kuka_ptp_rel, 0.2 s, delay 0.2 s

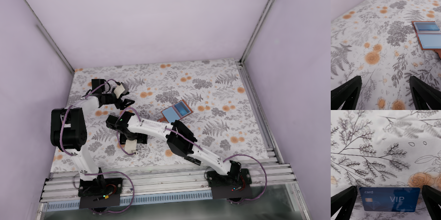R joints 65 149 137 -79 0 -112, 211 142 16, -1 -2 -100, 6 100 -2, 92. L joints -2 112 70 -12 48 45, 445 166 93, 37 -75 -54, -89 -46 2, 70. Camera -119 -12 912, 50 -1 -87, -7 -100 -2

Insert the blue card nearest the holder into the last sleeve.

R: PTP_REL {A1 0.05, A2 1.21, A3 1.33, A4 -0.81, A5 0.25, A6 -0.95}
R: GRIP(93.2)
L: GRIP(69.9)
